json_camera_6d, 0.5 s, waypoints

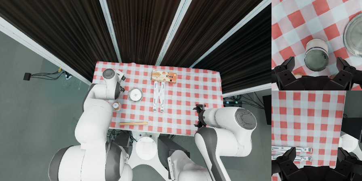R 365 163 702, -1 21 98, -3 98 -21, 85. L -153 -22 952, -1 22 98, 85 52 -11, 85. Camera 1025, 1 -22 -98
{"right": {"position": [0.365, 0.163, 0.702], "rotation": [0.999, 0.033, -0.002, -0.033, 0.978, -0.208], "gripper": 0.085}, "left": {"position": [-0.153, -0.022, 0.952], "rotation": [0.533, -0.825, 0.190, 0.846, 0.522, -0.107], "gripper": 0.085}}

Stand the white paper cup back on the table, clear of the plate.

{"right": {"position": [0.365, 0.163, 0.702], "rotation": [0.999, 0.033, -0.002, -0.033, 0.978, -0.208], "gripper": 0.085}, "left": {"position": [-0.152, -0.036, 0.882], "rotation": [0.527, -0.827, 0.196, 0.850, 0.516, -0.105], "gripper": 0.085}}
